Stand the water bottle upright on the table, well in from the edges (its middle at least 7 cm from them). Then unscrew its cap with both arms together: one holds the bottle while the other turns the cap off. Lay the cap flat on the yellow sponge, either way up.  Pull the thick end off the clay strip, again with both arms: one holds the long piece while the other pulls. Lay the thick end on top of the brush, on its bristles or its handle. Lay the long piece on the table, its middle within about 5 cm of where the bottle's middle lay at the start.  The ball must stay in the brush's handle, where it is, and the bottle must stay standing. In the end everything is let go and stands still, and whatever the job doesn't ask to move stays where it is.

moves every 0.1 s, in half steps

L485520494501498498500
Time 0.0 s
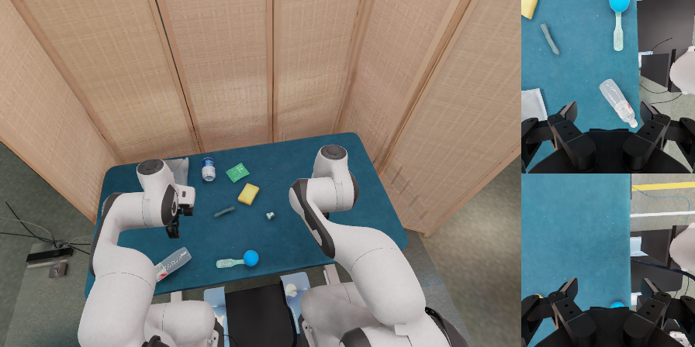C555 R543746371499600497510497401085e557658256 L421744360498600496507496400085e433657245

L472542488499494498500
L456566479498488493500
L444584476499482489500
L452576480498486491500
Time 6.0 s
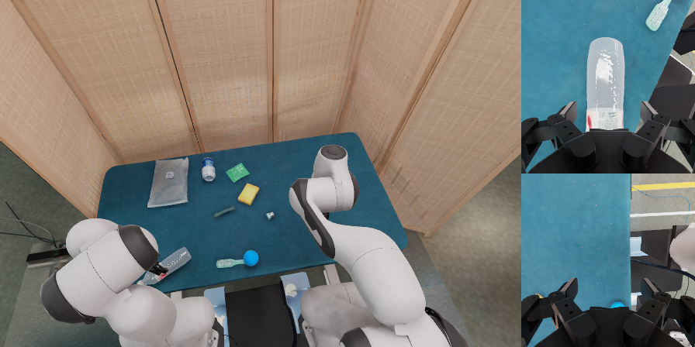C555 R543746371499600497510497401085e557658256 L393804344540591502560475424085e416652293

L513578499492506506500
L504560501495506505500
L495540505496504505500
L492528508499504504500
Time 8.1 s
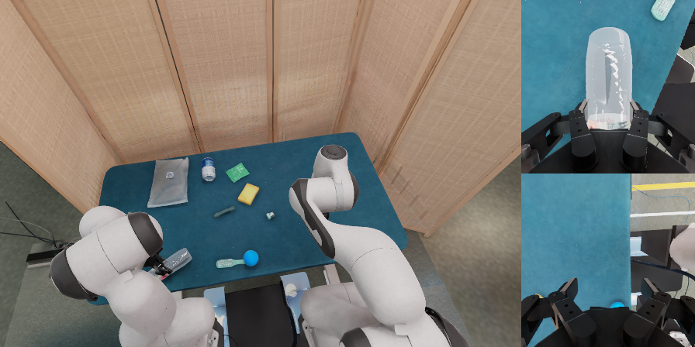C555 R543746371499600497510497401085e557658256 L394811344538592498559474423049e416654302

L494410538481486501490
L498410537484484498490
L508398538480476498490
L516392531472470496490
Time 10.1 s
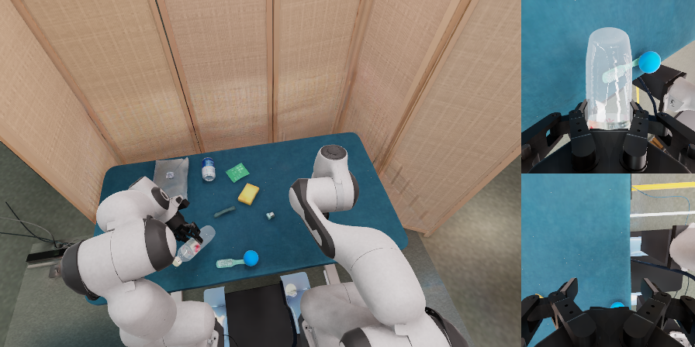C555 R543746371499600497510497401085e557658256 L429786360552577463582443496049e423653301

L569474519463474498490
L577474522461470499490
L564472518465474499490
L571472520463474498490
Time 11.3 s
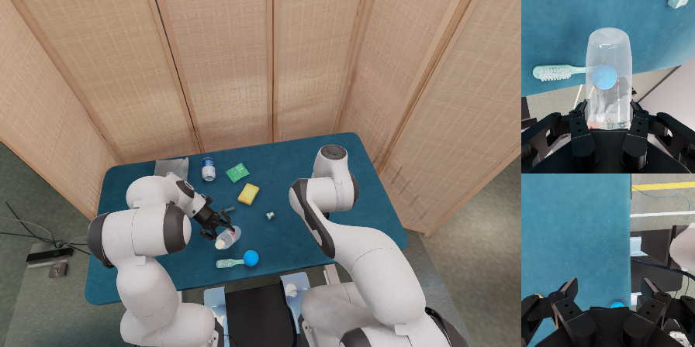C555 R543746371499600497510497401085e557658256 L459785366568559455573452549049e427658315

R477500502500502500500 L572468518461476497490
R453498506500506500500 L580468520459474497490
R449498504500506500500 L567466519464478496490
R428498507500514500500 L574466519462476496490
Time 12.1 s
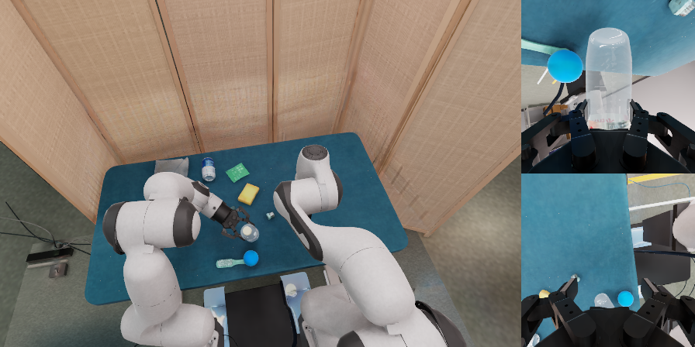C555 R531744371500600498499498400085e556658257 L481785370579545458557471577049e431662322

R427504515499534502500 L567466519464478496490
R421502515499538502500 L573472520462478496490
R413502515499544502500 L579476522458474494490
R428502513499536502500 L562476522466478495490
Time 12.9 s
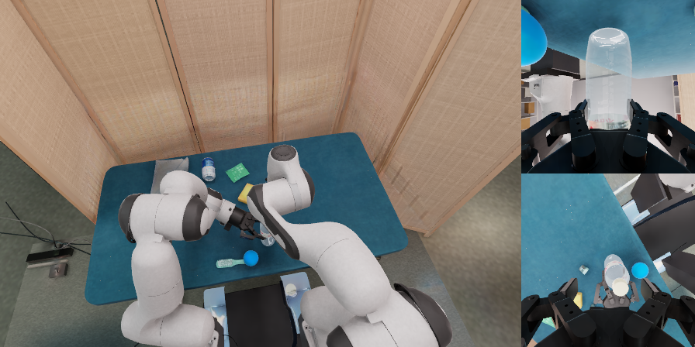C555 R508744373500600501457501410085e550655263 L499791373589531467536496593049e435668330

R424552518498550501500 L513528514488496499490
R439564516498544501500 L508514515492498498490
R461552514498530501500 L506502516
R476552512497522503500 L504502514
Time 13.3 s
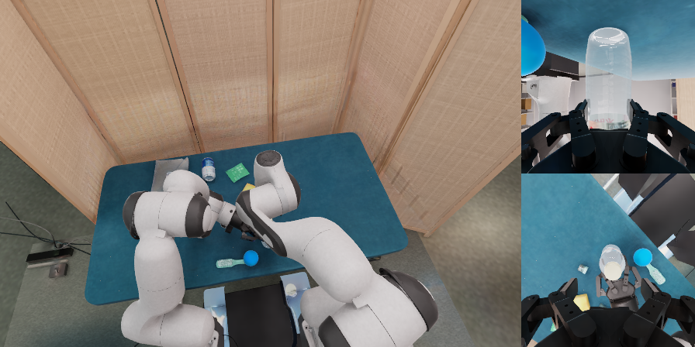C555 R500751374501600501441502419085e547653269 L500793373590530467534499594049e436671333

R485550510497516503500 L504502514
R490550507499512504500 L504502514
R491544504499510502500 L504502514
R494542500499508502500 L504502514
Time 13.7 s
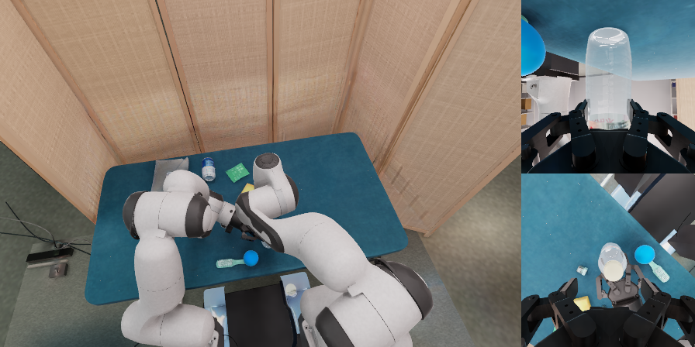C555 R499756375501600500438501422085e546652273 L500793373590530467534499594049e436671333

R494536500499506502500 L504502514
R496534501 L504502514
R496534501 L504502514
R496534499 L504502514
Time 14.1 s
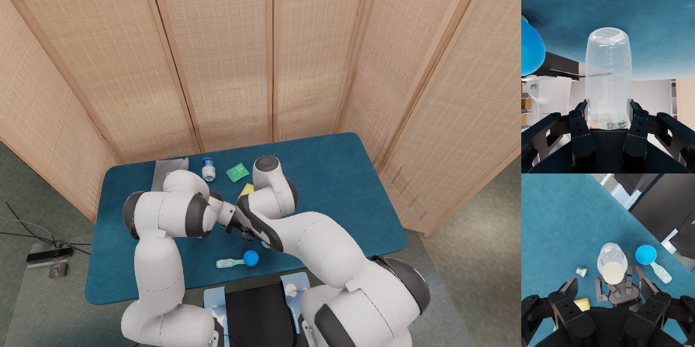C555 R499759375501600501437501422085e545652274 L500793373590530467534499594049e436671333

R496536499 L504502514
R496530499 L504502514
R496524499 L504502514
R496518501 L504502514
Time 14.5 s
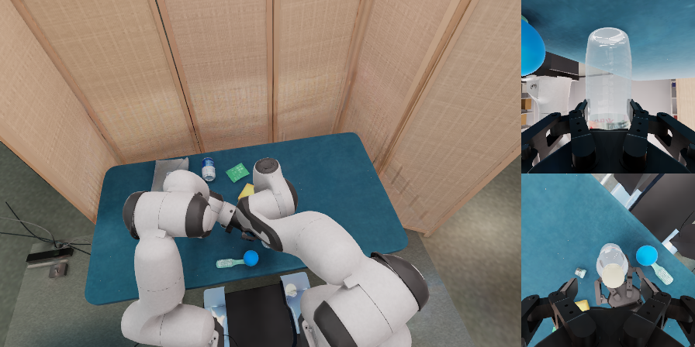C555 R499762375501600500437501422085e545652276 L500793373590530467534499594049e436671333

R496516501 L504502514
R496514499 L504502514
R498510499 L504502514
R498504499 L504502514
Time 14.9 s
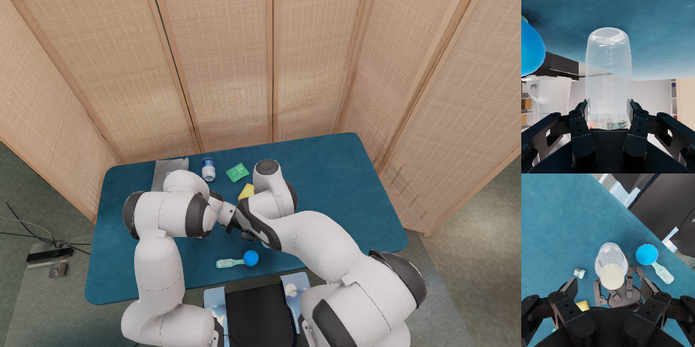C555 R498764375500600500436500423085e544652276 L500793373590530467534499594049e436671333

L504502514
L504502514
L504502514
R505496491500500500483 L504502514
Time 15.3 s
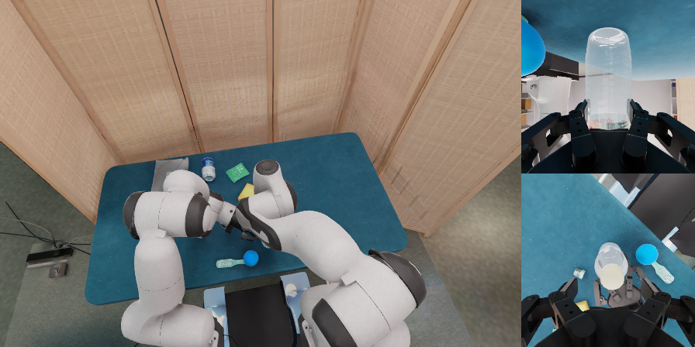C555 R498764375500600500436500423083e544652277 L500793373590530467534499594049e436671333

R509494484500500500483 L504502514
R511494482500500500487 L504502514
R511494482501498498476 L504502514
R510492486501498498479 L504502514
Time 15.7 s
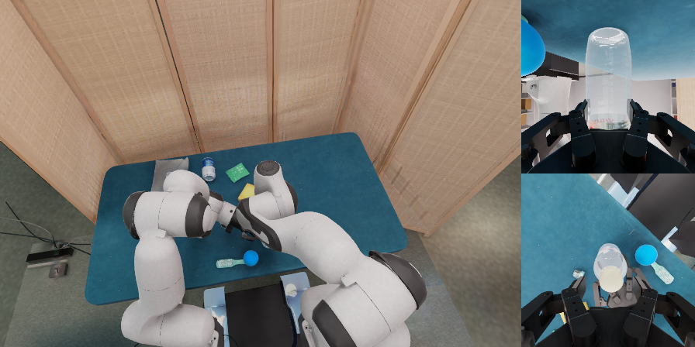C555 R499764375500600500435500424059e544652276 L500793373590530467534499594049e436671333

R508492488501498498483 L504502514
R508492488500498500493 L504502514
R506492487 L504502514
R505492489 L504502514
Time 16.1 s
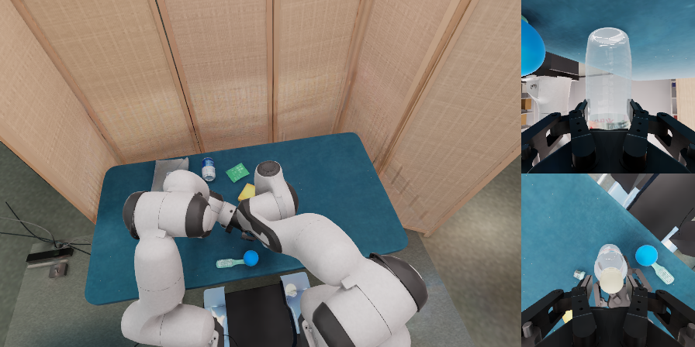C555 R499764374500600500435500424046e544652275 L500793373590530467534499594049e436671333

R503494488 L504502514
R502496492 L504502514
R501498496 L504502514
L504502514
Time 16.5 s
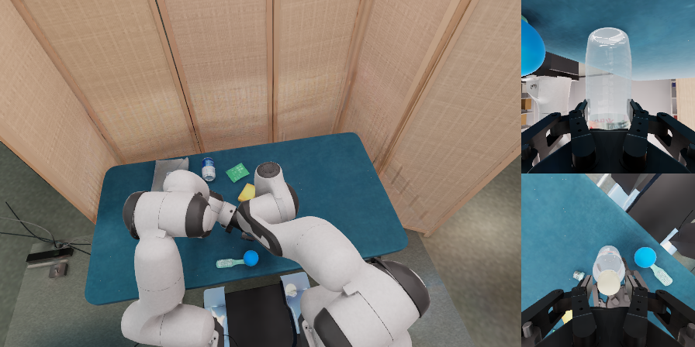C555 R500763373500600501436501424046e545653273 L500793373590530467534499594049e436671333

L504502514
R499502502498500499460 L504502514
R499502502500500500460 L504502514
R498502501500500500460 L504502514
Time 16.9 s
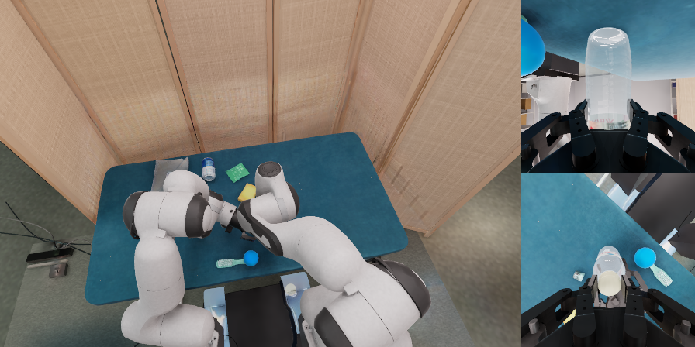C555 R500763373500600500436500423031e545653273 L500793373590530467534499594049e436671333

R498502501500500500467 L504502514
R498502501500500500470 L505502512
R498502501500500500470 L505502512
R498502501500500500470 L505502512
L505502512
L505502512
L505502512
L505502512
R498502501500452500490 L505502512
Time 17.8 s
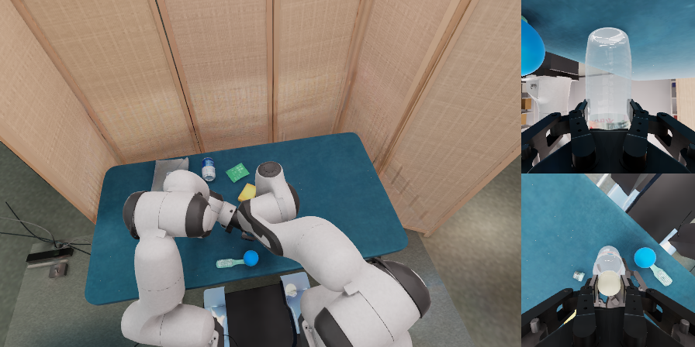C555 R500763373500600500437500422030e545652273 L500793373590530467534499594049e436671333

R498500501500406500490 L505502512
R498500501500370500490 L505502512
R498498501501352498490 L505502512
R498498501502344499490 L505502512
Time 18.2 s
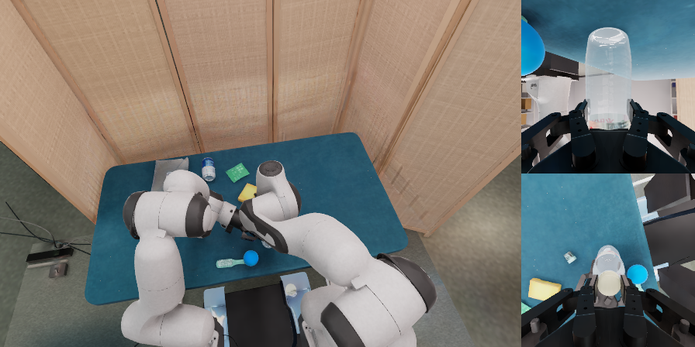C555 R500763373499600500494500400030e549652275 L500793373590530467534499594049e436671333

R496498499502342499490 L505502512
R496498499502342499490 L505502512
R496498499502340499490 L505502512
R497492497501386498490 L505502512
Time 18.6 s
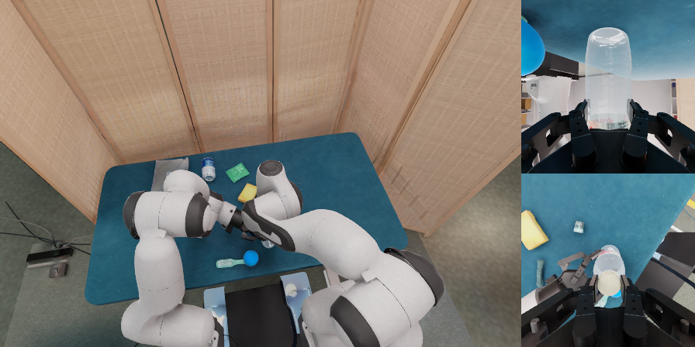C555 R500762374498600500567501425030e553651277 L500793373590530467534499594049e436671333

R497486497501434496490 L504502514
R499482496501468496490 L505502512
R499476496499484496490 L505502512
R499476496499492496490 L505502512
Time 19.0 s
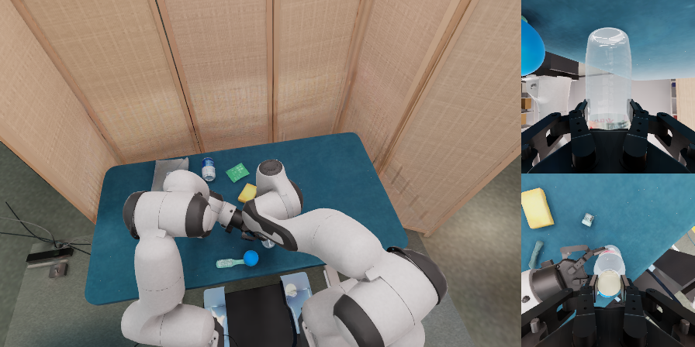C555 R500762374498600500580501440030e554651278 L500793373590530467534499594049e436671333

R499478496499494496490 L505502512
R499480496 L505502512
R500484494 L505502512
R500484494 L505502512
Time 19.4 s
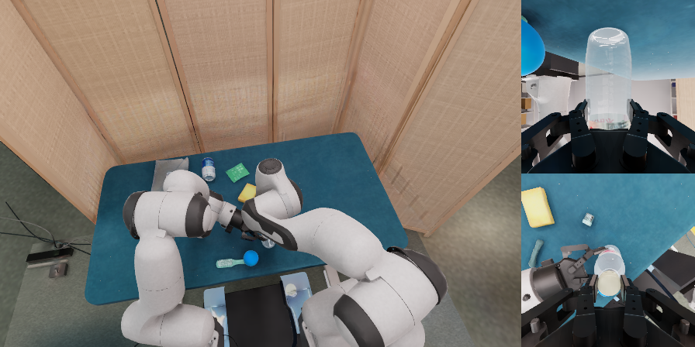C555 R500761374499600500580501440030e554651278 L500793373590530467534499594049e436671333

R500484494 L505502512
R499484496 L505502512
R499488496 L505502512
R502494494 L505502512
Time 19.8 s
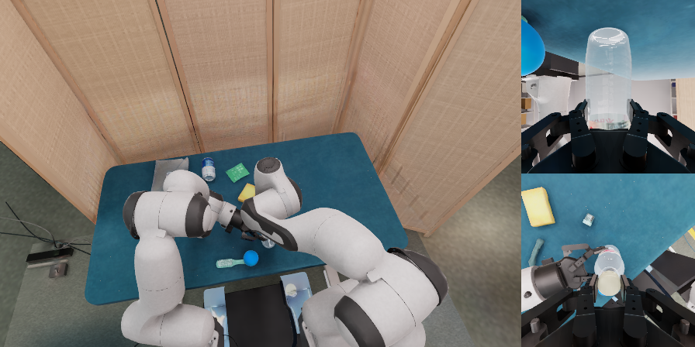C555 R499759374500600500581500442030e554651277 L500793373590530467534499594049e436671333

R501498496 L505502512
R504502499 L505502512
R506504502 L505502512
R507506504 L505502512
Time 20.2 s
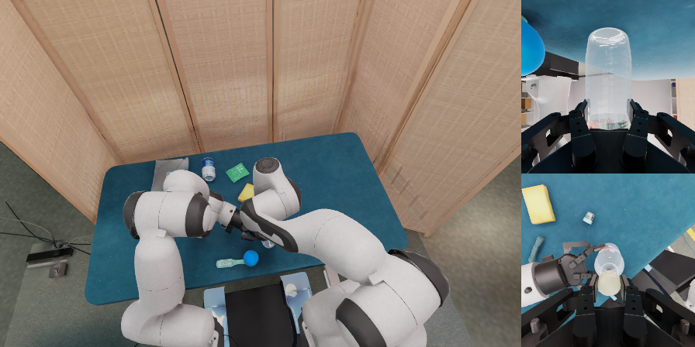C555 R499758373500600500582500443030e555651277 L500793373590530467534499594049e436671333

R507506504 L505502512
R507506504 L505502512
R505504504 L505502512
R505504504 L505502512
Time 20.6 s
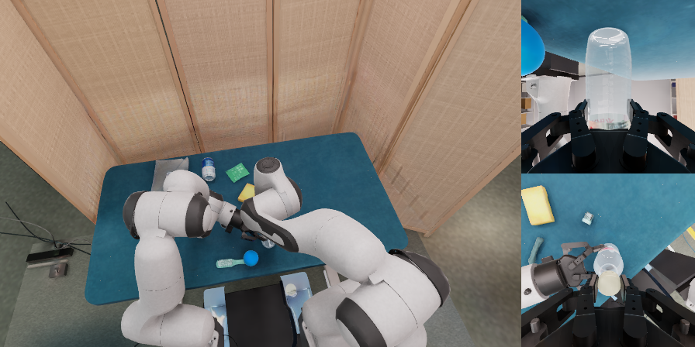C555 R499758373500600499581500442030e555651277 L500793373590530467534499594049e436671333

R503504503 L505502512
R503504503 L505502512
R501504502 L505502512
R501504502 L505502512
R501504502 L505502512
R499502502 L503502511
L503502511
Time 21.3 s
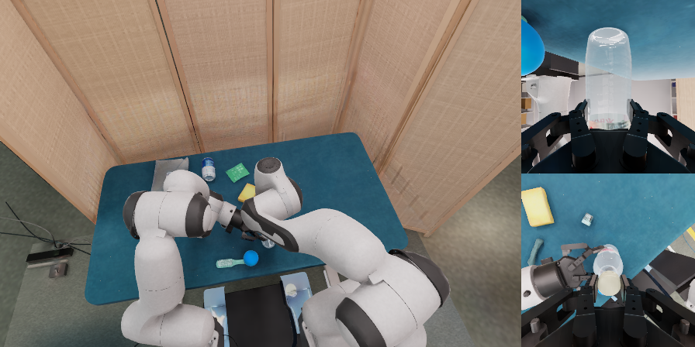C555 R500759373500600500581500441030e555651277 L500793373590530467534499594049e436671333

L503502511
L503502511
R498478501 L503502511
R497452503 L503502511
R488442530 L503502511498500499536
R478432556 L503502511498500499536
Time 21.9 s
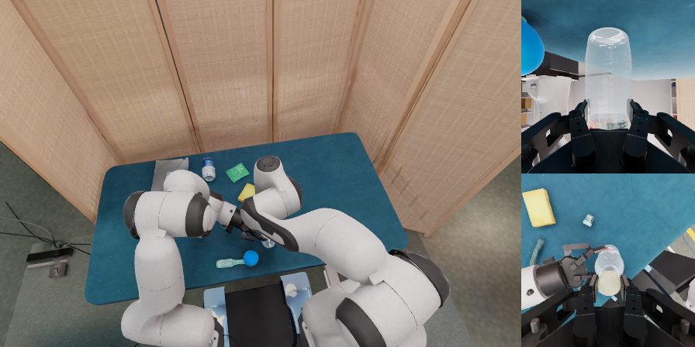C555 R500757374500600500581500442030e555651277 L500793373590530467534499594049e436671333

R479442552 L503502511498500499536
R473464567498502501490 L502500509498500499528
R468486578 L499498502498500499519
R471496575 L499494498498500499511
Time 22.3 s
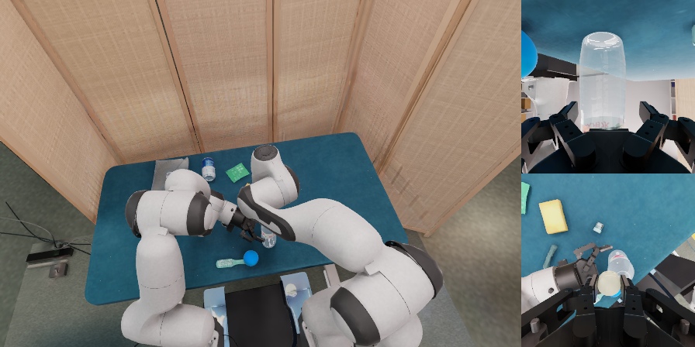C555 R497752382499600502581501441030e552650282 L500795375590529468534499594083e436673335

R466512584496504499490 L479484502
R463524589498506499490 L457478511
R465522582498506499490 L451476511
R463532581498508501490 L431470516
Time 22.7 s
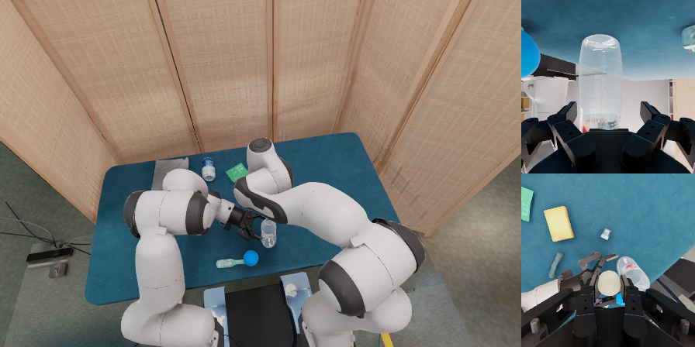C555 R494757391500600500580500439030e548650294 L497794377590529468533499594085e435673335

R462538583499510502490 L419466517
R467532574499510502490 L425466514
R466538576500512500490 L423468516499494512500
R465542582500512500490 L423472516500486523500
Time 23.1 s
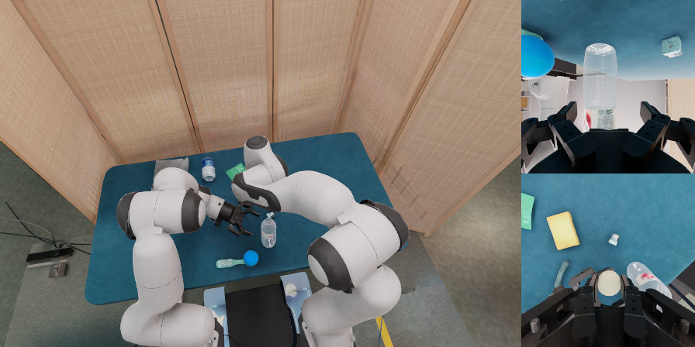C555 R491765400500600499576499436030e544652306 L486792382591530471531501595085e431672335

R467534574502510501490 L435474509499486525500
R465538580501512502490 L433482508500482531500
R464542583501512502490 L429492507500478535500
R468534576501510502490 L437496503500480531500
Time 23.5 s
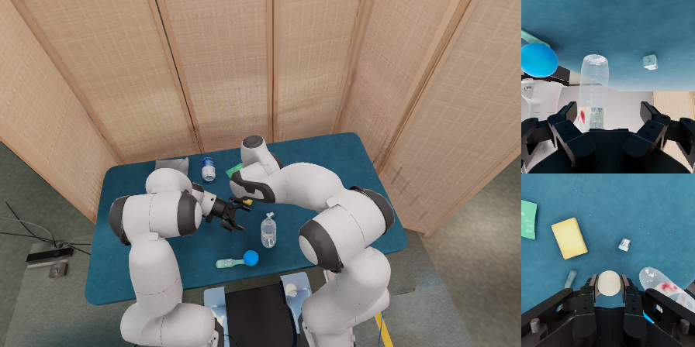C555 R487773407500600499573499432030e541655317 L478791388589541479520505598085e430668330

R467540582502512501490 L435502503501478534500
R468544586502512501490 L432510506500476535500
R469536581502512501490 L439510502500480531500
R470542585502512501490 L438510506499480533500
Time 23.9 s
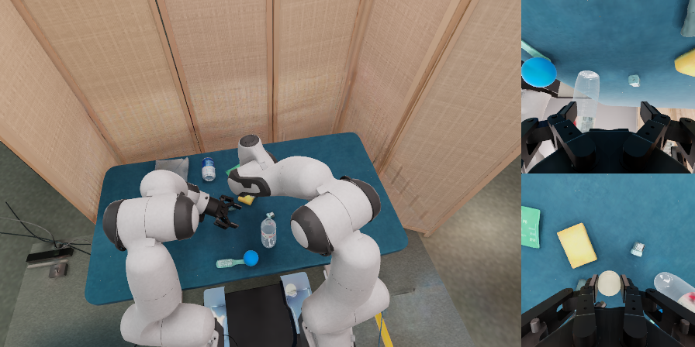C555 R484780414500600499570499429030e538659326 L470793391585552488509507599085e429665327

R471544589502512501490 L435512509499478535500
R474536584502512501490 L443510505499480533500
R472544584502510501490 L438512508499478535500
R470552585502510501490 L431514510500476537500
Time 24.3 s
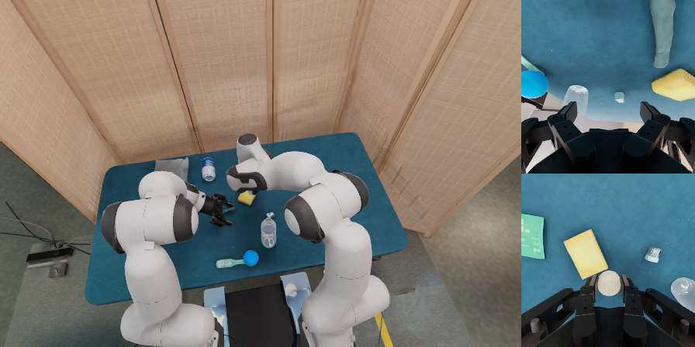C555 R481788423500600498566499425030e534666337 L460797397576565499494509599085e429663324

R473540574504508501490 L441510502500480531500
R475548568504506499490 L436510507499478533500
R478550562504504499490 L429512509498476537500
R481536553 L443508505500482531500
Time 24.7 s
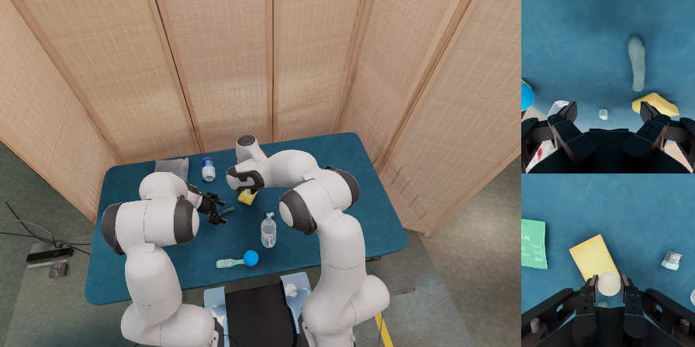C555 R479798429499600498564499423030e532672344 L452801401565576507481507598085e430663323

R483532545 L445506503500482529500
R486528542 L448506502498482529500
R489524539505502497490 L448506502498482529500
R490518535505502497490 L455502498499486525500
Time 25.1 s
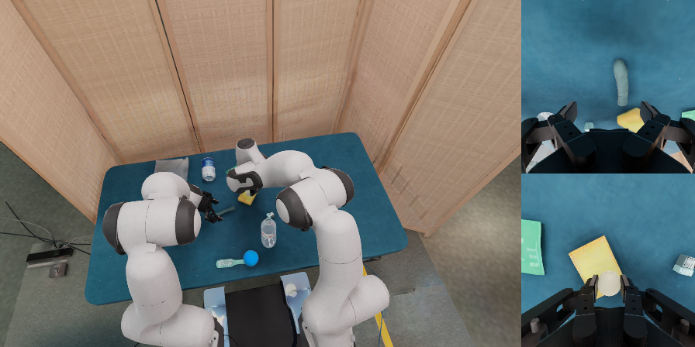C555 R478804430499600497564499423030e530676348 L446803404555583512471505596085e431663323

R491514533505502497490 L462502496500488523500
R491508533506502500490 L465502492498490520500
R493504531506502500490 L467502491499490518500
R493502531506502500490 L469500491499490518500
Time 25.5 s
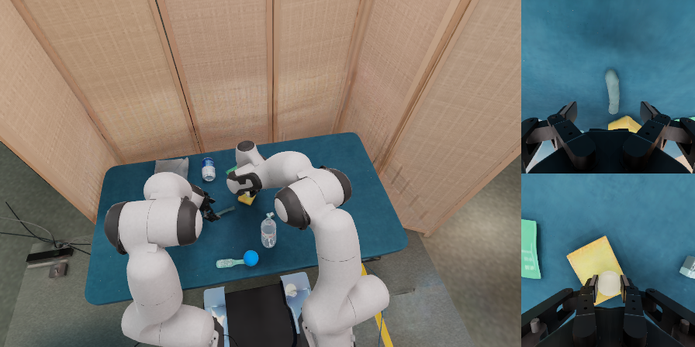C555 R478808431499600498563499423030e529678349 L441804406547587515464503593085e432663323

R496502530 L471502492499492518500
R494502529 L471502492499492518500
R494502529 L473502492500492516500
R494498529 L476502489498496514500
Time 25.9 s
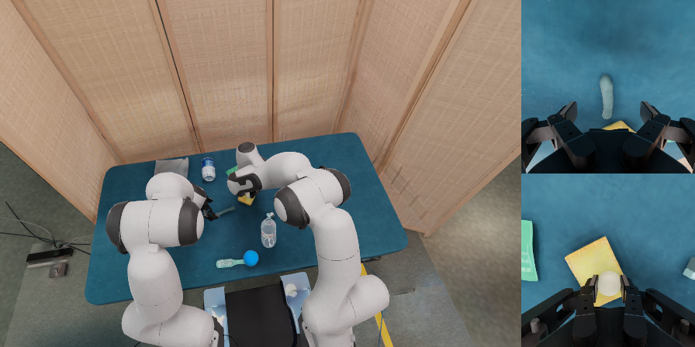C555 R478810431499600498563499422030e529679350 L439805407541589517460501591085e433663323

R494494529 L481500486499498510500
R494490529505500497490 L483500485498500508500
R494488529505500497490 L485500486500500508500
R495488526 L487500486500500508500
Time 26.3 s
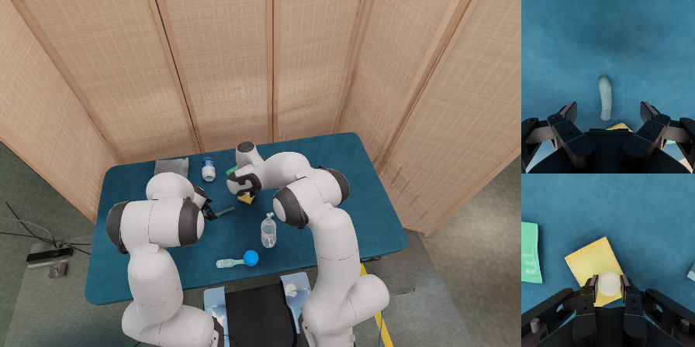C555 R477810433499600499563500422030e528680351 L438805407540590517459501591085e433663323

R498492516 L488500484500500508500
R500498506 L492498485
L495496488
R504502495 L498492493
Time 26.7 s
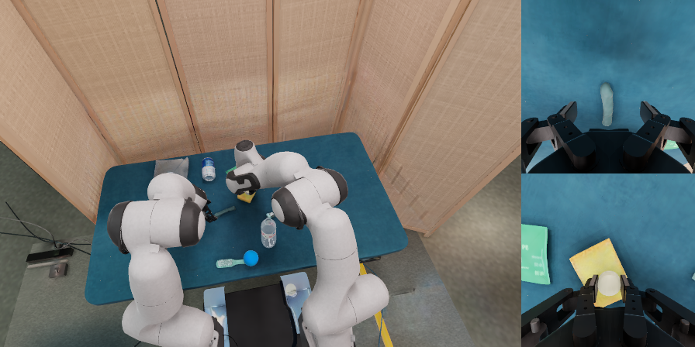C555 R477809435499600500563501422030e528681351 L437806406537591517459500591085e434662322

R504500495 L499490498
R503498497 L501492498
R501496498 L500494500
R501496498
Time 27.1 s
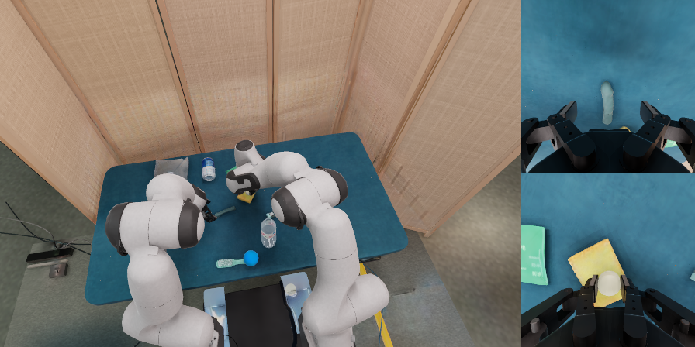C555 R477809435500600500563500422030e528681351 L437805406537591517459499591085e434662321

hold
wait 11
R501496498
R501496496
R501496496500500500521
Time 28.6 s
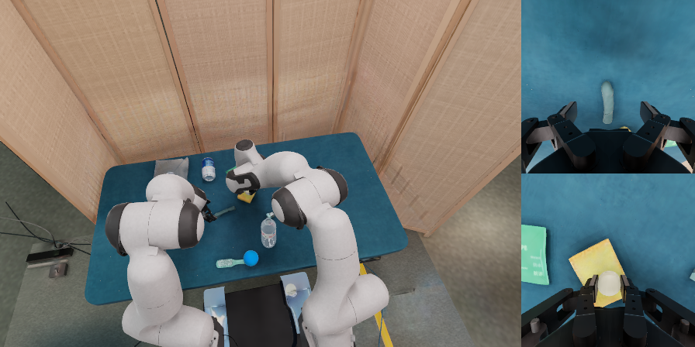C555 R477809435500600500563500422030e528681351 L437804406537591517459499591085e434662321

R501498496500500500521
R501500496500500500521
R501500496500500500513
R501502496
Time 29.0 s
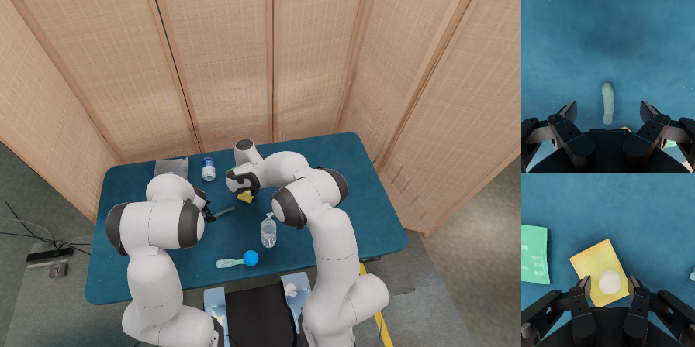C555 R477808435500600500563500422050e528680351 L437805405537591517459499591085e434662321

R501502496
R501502496
hold
hold
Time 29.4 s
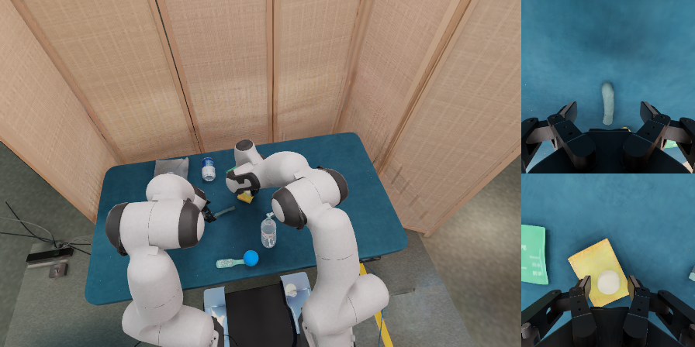C555 R477809434500600500563500422050e528680351 L436805405537591517459500591085e434662321

hold
hold
hold
R498476499500500500534
R498454499500500500534
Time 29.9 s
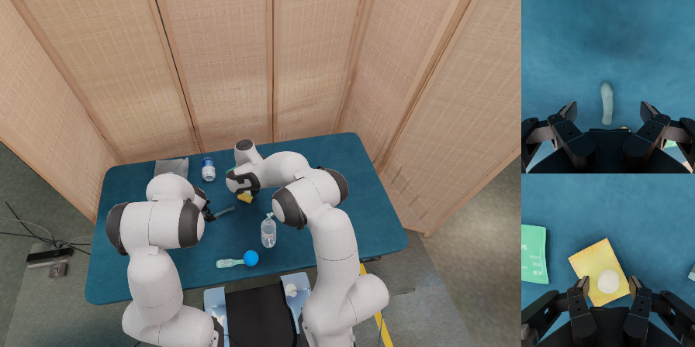C555 R477808434500600500563500422054e528680350 L436805406537591517459499591085e434662321

R486438484499504504531
R474430468496508507521
R457454444489518516512
R446480427483526524500
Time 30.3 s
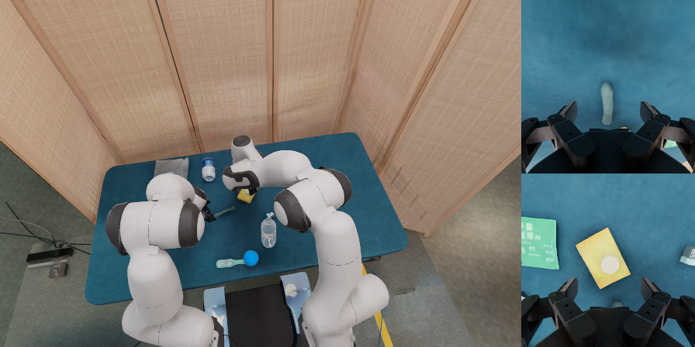C555 R474799432498600500561501421085e529675346 L436805406537591517459499591085e434662322

R456502434483524522500
R457522438482528526500 L510518503
R452534443483532531500 L519536505
R463530463487526525500 L519534505
